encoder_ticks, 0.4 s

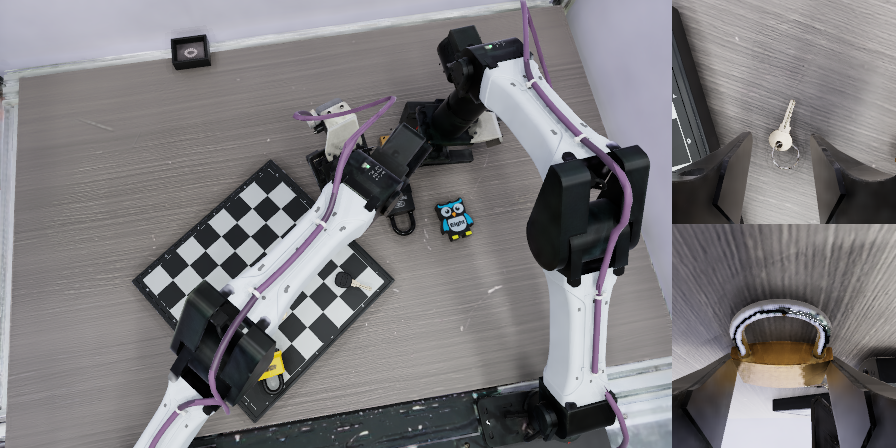R joints 5 141 118 -67 -15 95, 471 -185 17, -2 26 -97, -100 0 2, 66. L joints -49 149 134 -58 -39 -62, 426 -51 37, 63 25 -74, 35 -94 -3, 42. Camera 152 0 755, 26 -4 -96, -16 -99 0
2102,3654,3396,1286,1878,3129,66,1491,3739,3574,1383,1599,1341,42

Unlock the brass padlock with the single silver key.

2102,3654,3396,1286,1878,3129,26,1490,3744,3532,1429,1599,1340,42
